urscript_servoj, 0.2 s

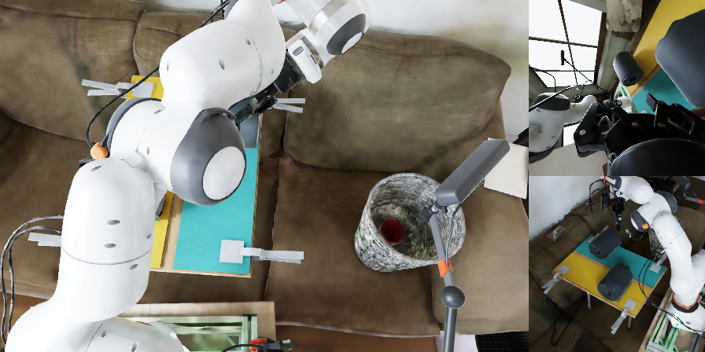R joints -14 45 -33 -66 41 42 105, 467 -175 749, -47 77 -42, 26 -34 -90, 74. Camera 3 -204 1413, 43 -6 -90, -1 -100 6
servoj([-0.2518, 0.7857, -0.5737, -1.1550, 0.7188, 0.7345, 1.8374])
rq_move(39)

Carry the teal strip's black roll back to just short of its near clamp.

servoj([-0.4737, 0.9361, -0.5605, -1.0466, 1.0152, 0.7424, 2.0613])
